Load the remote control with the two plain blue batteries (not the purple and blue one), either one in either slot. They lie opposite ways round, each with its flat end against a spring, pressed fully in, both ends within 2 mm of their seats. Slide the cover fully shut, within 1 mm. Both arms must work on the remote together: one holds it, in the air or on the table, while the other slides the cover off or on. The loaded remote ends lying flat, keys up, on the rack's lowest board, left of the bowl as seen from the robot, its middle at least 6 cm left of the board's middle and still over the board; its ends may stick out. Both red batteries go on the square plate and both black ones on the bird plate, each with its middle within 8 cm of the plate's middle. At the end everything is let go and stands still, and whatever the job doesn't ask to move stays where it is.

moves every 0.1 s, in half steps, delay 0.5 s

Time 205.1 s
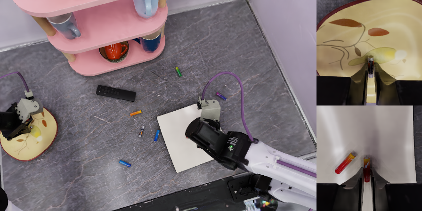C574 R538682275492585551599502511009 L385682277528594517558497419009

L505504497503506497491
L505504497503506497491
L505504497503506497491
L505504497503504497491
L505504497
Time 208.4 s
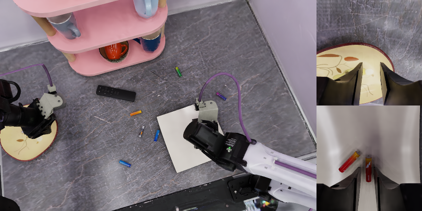C574 R537682274491585551599502513021 L412674276527596511562492422029

L576472509509472511500
L578472510510472509500
L577470514512472508500
L575472513512472508500
L578472512513470506500
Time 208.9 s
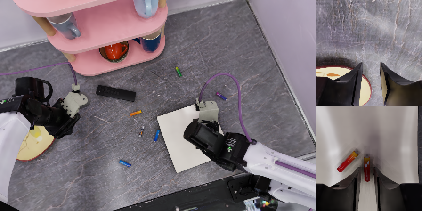C574 R537683274492585551599501513021 L428675276524597511568492427029

L579472514515470504500
L579472514515470504500
R498488501 L581472517516470502500
R498476501 L582470519518470501500
R498464501 L580472519518472501500
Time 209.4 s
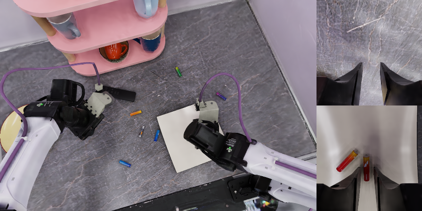C574 R537683274492585551599501513021 L446676276520597513574494433029

R491452504 L582474519519470499500
R483444508504500507500 L582474519518470497500
R483448508504500507500 L577476520518472497500
R486460506502500507500 L554478522516476496500
R488474507502500507500 L547480526515476498500
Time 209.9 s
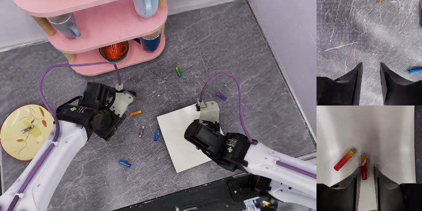C574 R539682273495586550599499512021 L463676275518597518580496440029

R486480506502500507500 L540480528513478498500
R483484508502500507500 L540480528513480498500
R479482507504500509500 L539474530516484496500
R479482509504500509500 L537470531516486496500
R477482508504500509500 L532468534518486497500
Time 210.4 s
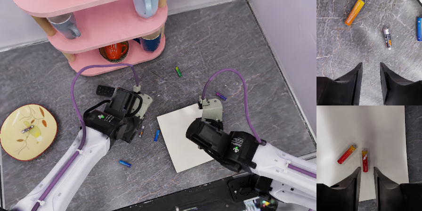C574 R539676273495586550599499512021 L478676274518596522585496448029

R479484509504500509500 L527468535518486497500
R484490506502500507500 L526470532516488496500
R489496501 L526470532515488498500
R491498502 L524470532515490498500
R491498502 L520470533515490498500
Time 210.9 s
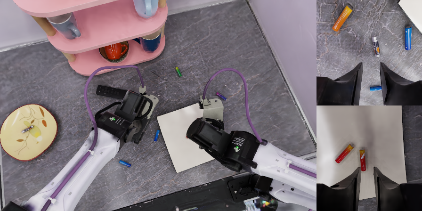C574 R539675273495586550599499512021 L483677273518596523587495452029

R492498500 L514468531515492498500
R494500500 L510468532515492498500
R496500499 L510468532515492498500
L507468533515492500500
L508468531515494500500
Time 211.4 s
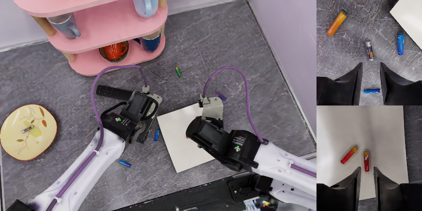C574 R538674274493586551599501512021 L487678274518595524589495454029

L506470529515494500500
L504482516508496500500
L500490506
L499492502
L499494502
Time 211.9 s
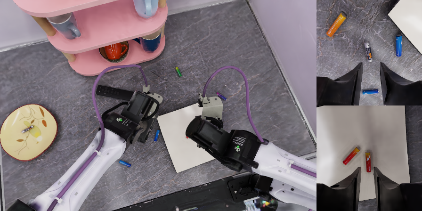C574 R537674274492585551599502511021 L488675276518594528590496456029

L501496498
hold
hold
hold
hold
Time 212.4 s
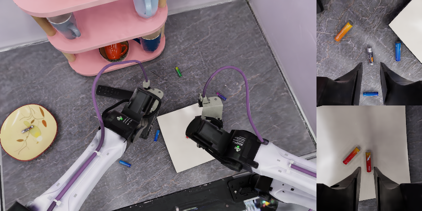C574 R537674274492586551599502512021 L488674278517594531590498457029

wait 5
L499514498501494498500
L497528497500486500500
L497536497500484500500
L493544496500484500500
L492546498499486502500
L494544500499488502500
L494542500499488502500
L494544500499490502500
L493550496497494503500
L493552496497496503500
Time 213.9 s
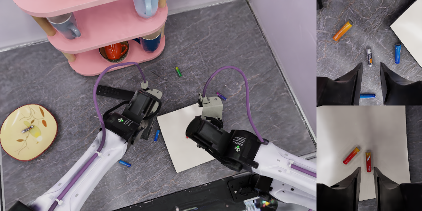C574 R537674274492586551599502512021 L488677277516593532593497463029

L493550496496496505500
L493546496495496505500
L491544493495496505500
L491540493495498505500
L491538493495498505500
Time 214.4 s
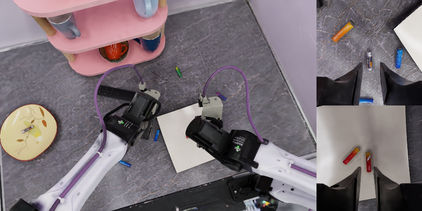C574 R537674274492586551599502512021 L488678278516592535594496466029

L491538493495498505500
L492536491495498505500
L493524494
L498508499
L501498504
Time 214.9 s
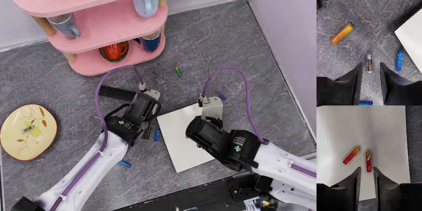C574 R537674274492586551599502512021 L488681278515592535594497467029

hold
hold
hold
hold
L498498499500500500471
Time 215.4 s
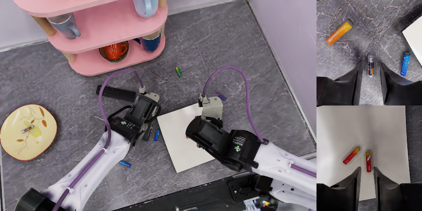C574 R537674274492586551599502512021 L487685277514593533595498468029

L498498499500500500471
L500498500500500500481
L501498498500500500491
L501498498500500500491
L498498499500500500491
R482498497501494498500 L494472500498500501491
